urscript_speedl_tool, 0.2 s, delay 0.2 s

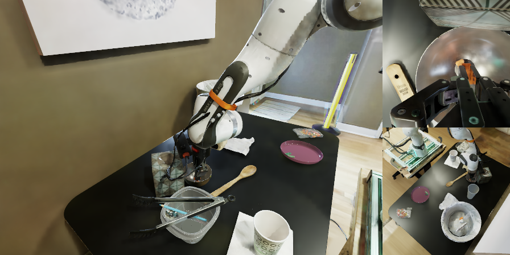R 9 533 578, -13 99 -5, -24 2 97, 10. Camera 567, -1 47 88, 100 3 0

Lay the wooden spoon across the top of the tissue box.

speedl(in_tool([-0.002, 0.001, 0.000, 0.00, -0.01, 0.00]), a=5)
rq_move(207)
